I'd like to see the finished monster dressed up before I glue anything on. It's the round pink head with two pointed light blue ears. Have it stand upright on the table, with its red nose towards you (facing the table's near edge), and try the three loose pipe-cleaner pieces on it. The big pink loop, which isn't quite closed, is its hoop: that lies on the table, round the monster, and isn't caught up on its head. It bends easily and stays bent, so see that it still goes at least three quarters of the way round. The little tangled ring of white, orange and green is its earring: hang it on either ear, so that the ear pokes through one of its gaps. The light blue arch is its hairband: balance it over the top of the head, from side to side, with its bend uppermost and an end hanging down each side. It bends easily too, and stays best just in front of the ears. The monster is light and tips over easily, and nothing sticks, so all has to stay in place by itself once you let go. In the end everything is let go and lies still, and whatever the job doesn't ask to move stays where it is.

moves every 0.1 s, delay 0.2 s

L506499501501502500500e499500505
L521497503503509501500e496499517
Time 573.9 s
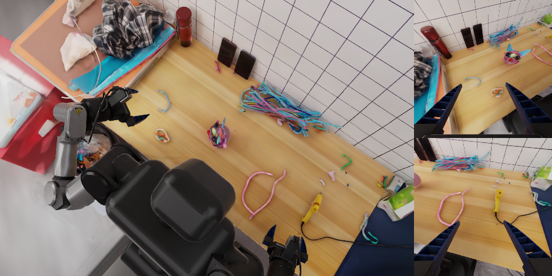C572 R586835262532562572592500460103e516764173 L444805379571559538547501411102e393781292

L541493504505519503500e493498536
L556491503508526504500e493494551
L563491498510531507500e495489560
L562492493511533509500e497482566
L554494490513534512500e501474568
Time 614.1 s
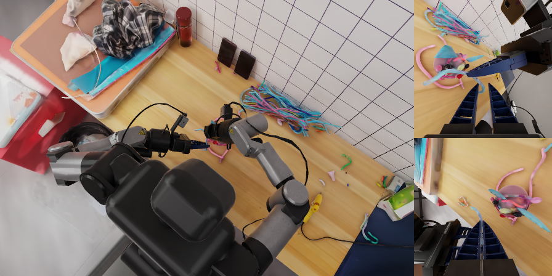C572 R507828354456587520587547488004e567755283 L509826344595532500528419449022e390777314

hold
L496499500
L492497500
L491496500
L493497500
R504497502501498499497 L491495500
R509494504502496498497 L489493499
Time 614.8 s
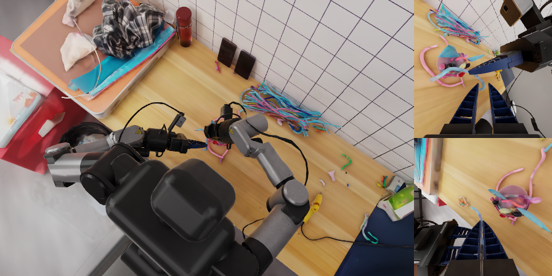C572 R507828354456587520588547488004e567755283 L506825344595532500528419449022e388775312

R511491506502496497497 L488492499
R511491507502496496497 L488491499
R510491506501496497497 L489492500
R506494504 L494496500
R501497502 L498499499
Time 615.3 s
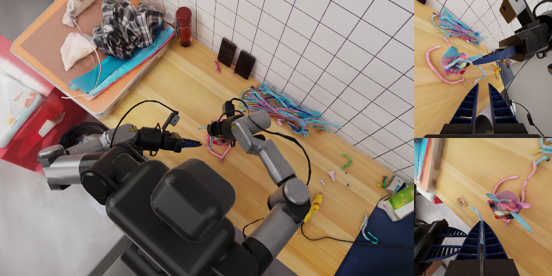C572 R511825356459589520590543495004e567752284 L500821344595532500528419449022e385772309

R498499500
R498499500
R498499500
R498499500
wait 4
R503500501503495495497
R506500503506490491497
R505500503507487490497
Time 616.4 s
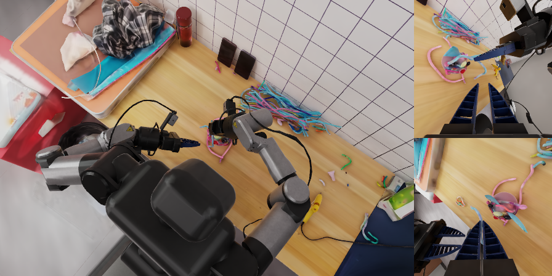C572 R513824357461590520592540499004e567751285 L499821344595532500528419449022e384771309

R506501502507487489497
R506501502506487489497
R506501503506487490497
R506501503507488489497
R505501503507488489497
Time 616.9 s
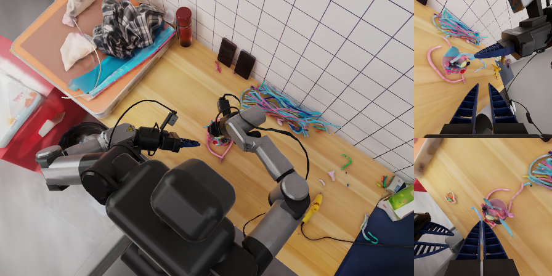C572 R516824359472593523595523523004e566748287 L499821344595532500528419449022e384771309

R505501502507487490497
R506502503507487490497
R505503502506488490497
R505503502506489490497
R505508503505494492497
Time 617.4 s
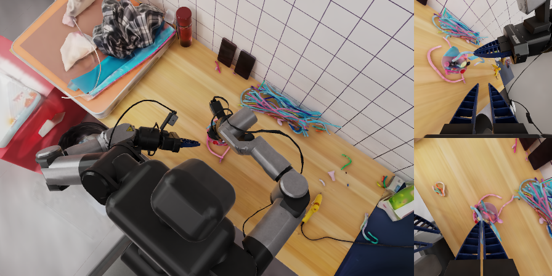C572 R518825361484594530589501545004e566745288 L499821344595532500528419449022e384771309

R505512503504499495497
R502510501
R501511500501500498497
R502514502502501497497
R501514500502501498497
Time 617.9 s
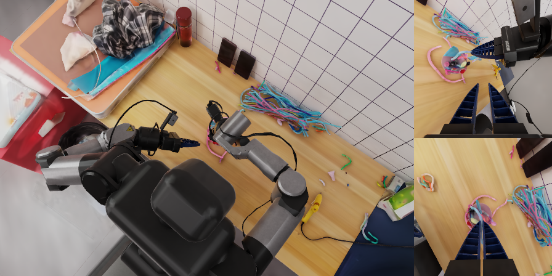C572 R521828362492593536585488551004e565745288 L499821344595532500528419449022e384771308

R500514499501497497497
R500515500500493496497
R500511500500495497497
R501507499500497502497
R500506499499496505497
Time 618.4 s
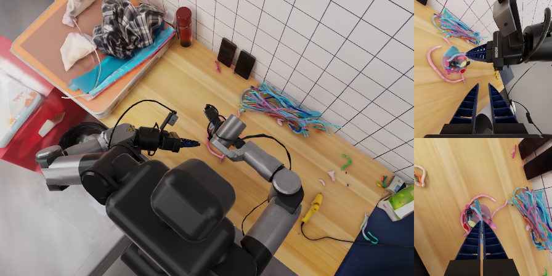C572 R522835363496592538581481555004e564748288 L499821344595532500528419449022e384771308

R504506499498497506497
R504506499499497506497
R504506499499497506497
R503507498499497506497
R503504500500499503514
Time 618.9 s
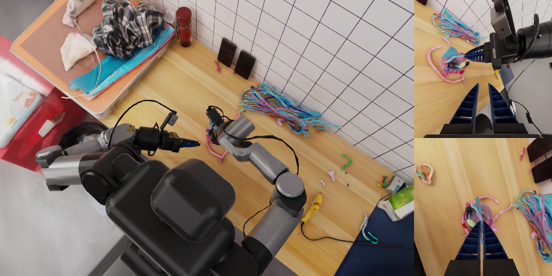C572 R521837363485592536578489562004e566750287 L499821344595532500528419449022e384771308

R503503499500501501511
R501501500500501500508
hold
hold
hold
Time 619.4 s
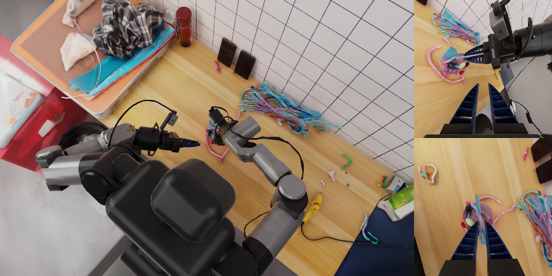C572 R522838363481592535577492563014e567751285 L499821344595532500528419449022e384771308

R501495498 L494500499500500500524
R502489496 L489500498500500500524
R503485497 L486501498500500501513
R503485498 L486501498
R501491498 L491500499
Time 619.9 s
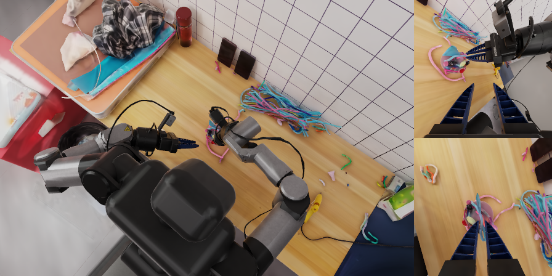C572 R522836362481592535577492563014e568750285 L496820343595532500528419449044e383770306

R501490499500500501527 L492497499
R500487500500500500527 L490494498
R501484502500500500515e503487502 L488493497
R500484501 L488492498
R503484501 L488492498
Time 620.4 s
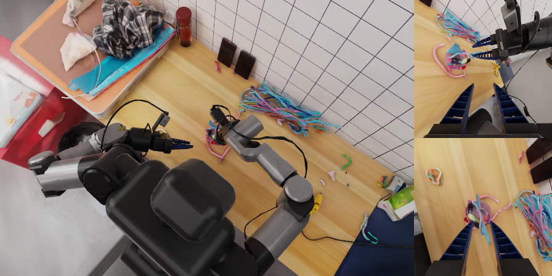C572 R522829361480592534578494563040e570746284 L490818342594533500528419449045e381766302

R501485500 L488493498
R500484501 L488493498
R500485500 L488493498
R500491500 L493497499
R500497500
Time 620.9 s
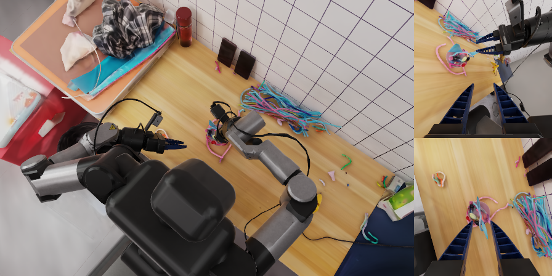C572 R523823361480592534577493563040e571742284 L485815341594533500528419449045e379762298

hold
hold
R507497498e504497497
R524493493e514493488
R546486486499500499500e526487477
R562480479e533482465
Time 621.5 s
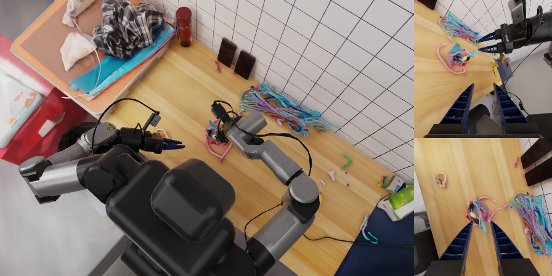C572 R525821360480592534577493563040e574739282 L484814340594533500528419449045e379761297

R569475471e536478455
R569473464e534476448
R562472461e528476447
R551474463e520479450
R537479470501501500500e513483459
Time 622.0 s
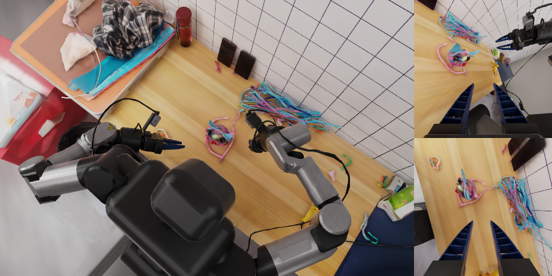C572 R556809346480592533577494563040e589730264 L484814340594533500528419449045e379761297

R522487481e507490473
R509496492e503496488
R501500498
hold
hold
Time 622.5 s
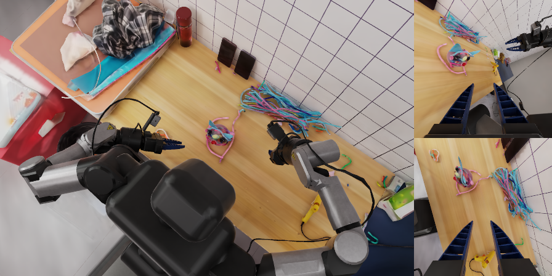C572 R569801335481592534578493563040e595723249 L484814340594533500528419449045e379761298

hold
L501502498502502500500e501502502
L504509493508509502500e502506510
L507518487515518504500e504510522
L507527484522526505500e507512533
L503536484527533506500e510513541
L496542489531538508500e514511547
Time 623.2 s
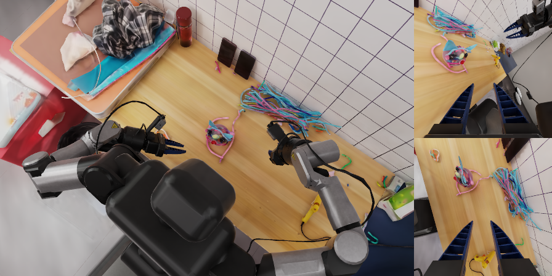C572 R569801335481592534578493563040e595723249 L485820337592538488520430431045e380764304

L488546499534542509500e517508550
L478548513535544510500e520503552
L469546529534544511500e522497550
L462539544532542513500e522493547
L460529555529539514500e521489541
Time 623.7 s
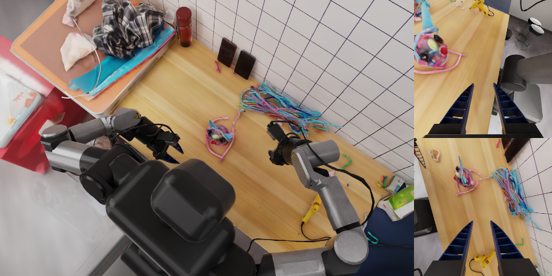C572 R569801335481592534578493563040e595723249 L478844336561568460461482410045e388767327

L461517560525534514500e519486535
L465508557521527513500e515486527
L473501546515520510500e511488519
L484499528508511506500e507493511
L494499511503503503500e503497504
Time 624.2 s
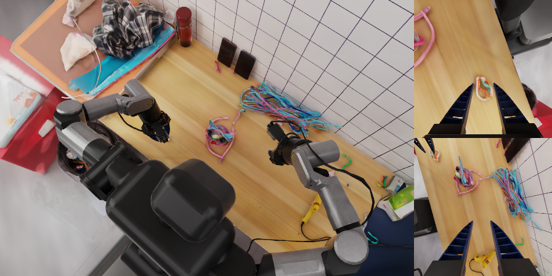C572 R569801335481592534578493563040e595723249 L458855363518595473415501447045e397762345

L498500501
hold
hold
hold
L500506499500501500528
L501512498500501500528
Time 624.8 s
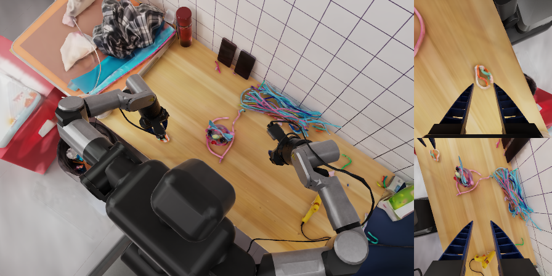C572 R569801335481592534578493563040e595723249 L455855368513596477412500452045e399761348

L502514496500501500516
L502514496
L502513497
L502513497
L503514497500501500500
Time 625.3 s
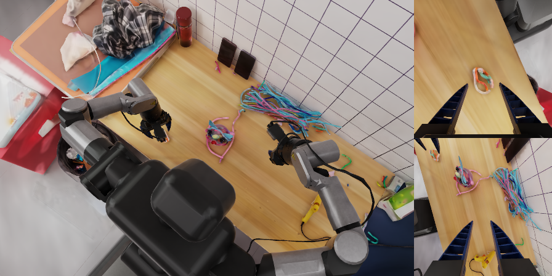C572 R569801335481592534578493563040e595723249 L455861366512597477411500454073e400765347

L502509498
L502505499e501499502
L501504500e501498502
L500502500500500500467
L500501500500500499467
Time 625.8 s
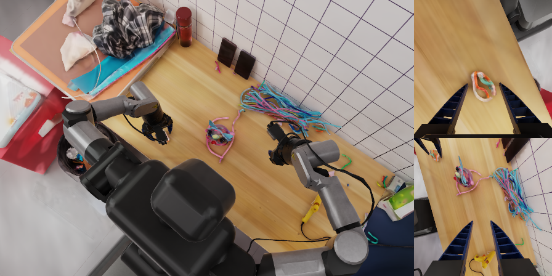C572 R569801335481592534578493563040e595723249 L456865365512597477411500455073e402767347

L500500500500500499480
L499500500500499500493
L500500501500499500493
L500500501500500500493
L500494501
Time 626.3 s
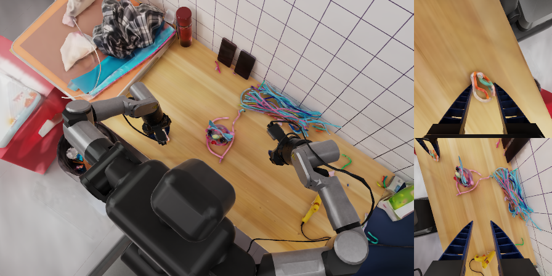C572 R569801335481592534578493563040e595723249 L456866365512596477411500455048e402766347

L500488500
L500485500
L500486499
L500486500
L499485500
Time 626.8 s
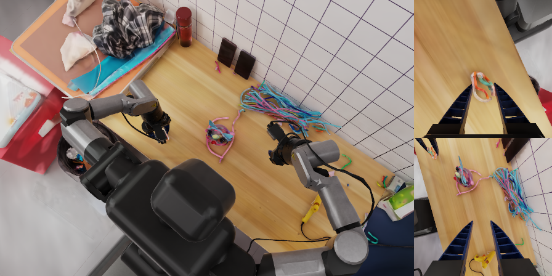C572 R569801335481592534578493563040e595723249 L456861365512597477411500455048e400764348

L499485500
L500487500
L500493500
L500498499
L499500499
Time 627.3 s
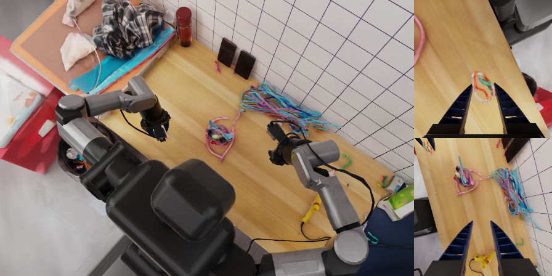C572 R569801335481592534578493563040e595723249 L456854366512597477411500455048e399760348

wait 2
L503499500e501500501
L513497499500501499490e506502504
L528495498500502497490e512504508
L542492496499503495490e519506512
L552487494500504495490e525505516
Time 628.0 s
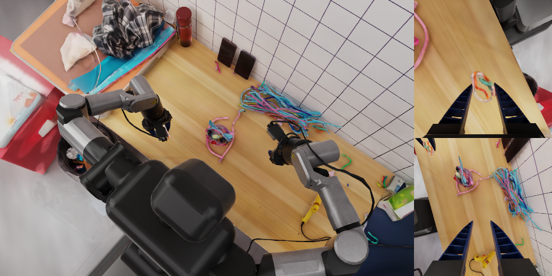C572 R569801335481592534578493563040e595723249 L461853365513596477411502455048e402760351

L559483493500505495490e531504519
L563479490501508495490e536501521
L564475489502509495490e540497521
L562472487503510496490e543493521
L559470486504509497490e545488520
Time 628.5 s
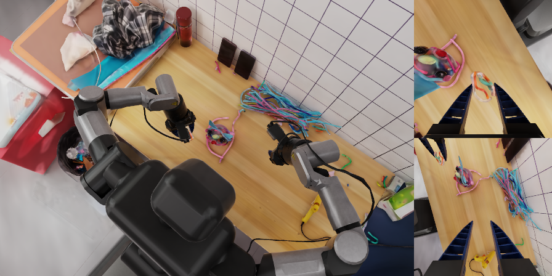C572 R569801335481592534578493563040e595723249 L488845362519595475408509463048e415761358

L554469486505510498490e546483517
L546470487506510499490e544479515
L540471488507509500490e541477511
L532474490508508501490e537476508
L526477492508507501490e532477505
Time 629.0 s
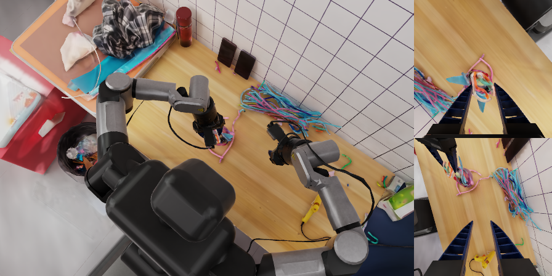C572 R569801335481592534578493563040e595723249 L517829355518597481403514480048e438753367

L519481495507505501490e525479503
L514486496505504500490e518484501
L508492498503503500490e510490500
L503497499e505496500
hold
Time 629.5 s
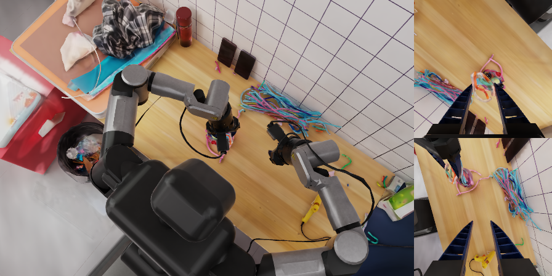C572 R569801335481592534578493563040e595723249 L525821352516598490402515489048e450744369

hold
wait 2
L505504498
L509508498
L511510498
L511510499500499500490e512498498
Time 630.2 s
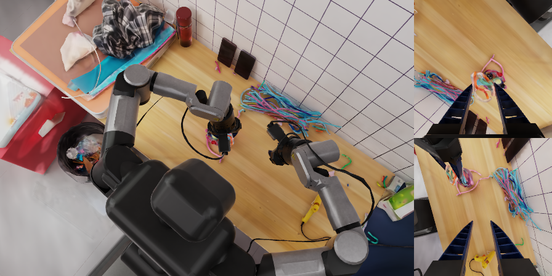C572 R569801335481592534578493563040e595723249 L527821352516598490402515490048e452744369

L511510498e512496498
L506505500
L501507500
L498511502
L497514501
